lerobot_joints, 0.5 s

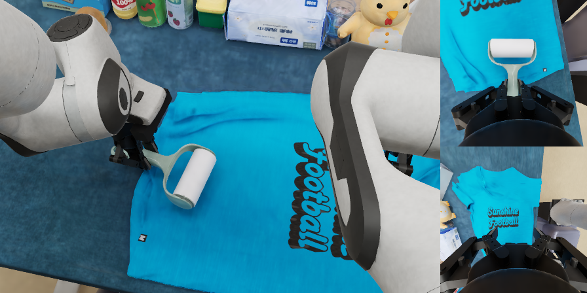R joints 1 -40 0 -153 0 111 46, 325 -245 309, -3 0 -100, -100 0 3, 85. L joints -36 0 23 -156 -34 153 73, 379 141 86, -4 -25 -97, -98 17 0, 24. Camera -113 -101 1055, 48 10 -87, 21 -98 0
{"right_j1.pos": 0.6, "right_j2.pos": -40.4, "right_j3.pos": 0.2, "right_j4.pos": -153.3, "right_j5.pos": 0.3, "right_j6.pos": 111.3, "right_j7.pos": 45.5, "right_grip.pos": 100, "left_j1.pos": -36.1, "left_j2.pos": 0.5, "left_j3.pos": 23.1, "left_j4.pos": -155.9, "left_j5.pos": -33.8, "left_j6.pos": 152.9, "left_j7.pos": 72.6, "left_grip.pos": 28}

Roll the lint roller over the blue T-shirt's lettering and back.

{"right_j1.pos": 0.6, "right_j2.pos": -40.4, "right_j3.pos": 0.2, "right_j4.pos": -153.3, "right_j5.pos": 0.3, "right_j6.pos": 111.3, "right_j7.pos": 45.5, "right_grip.pos": 100, "left_j1.pos": -42.9, "left_j2.pos": 5.2, "left_j3.pos": 18.4, "left_j4.pos": -150.5, "left_j5.pos": -27.4, "left_j6.pos": 156.1, "left_j7.pos": 49.9, "left_grip.pos": 0}
